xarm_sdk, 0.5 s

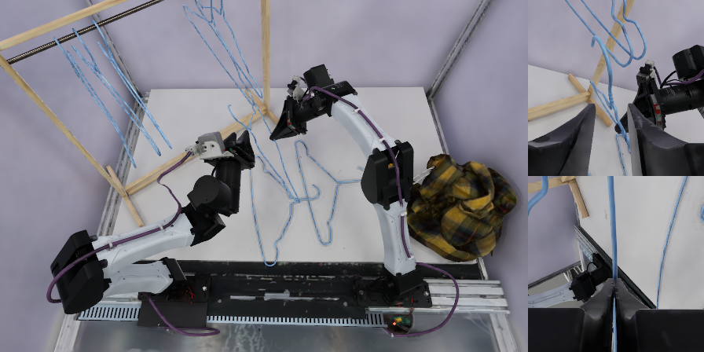R 413 27 191, 1 81 -59, 5 -59 -81, 3. L 303 111 335, 98 -1 20, -9 -92 37, 31. Camera -160 16 962, 49 4 -87, 3 -100 -3
right.set_servo_cartesian([412.5, 26.5, 191.3, -126.2, -2.9, 1.1])
right.set_gripper_position(31)
left.set_servo_cartesian([303.2, 110.9, 335.0, 62.4, -65.0, 114.6])
left.set_gripper_position(305)

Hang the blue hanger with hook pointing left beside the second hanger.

right.set_servo_cartesian([413.7, 31.4, 192.2, -124.7, -3.4, 2.0])
right.set_gripper_position(0)
left.set_servo_cartesian([328.1, 106.6, 326.6, 62.1, -65.0, 113.8])
left.set_gripper_position(315)
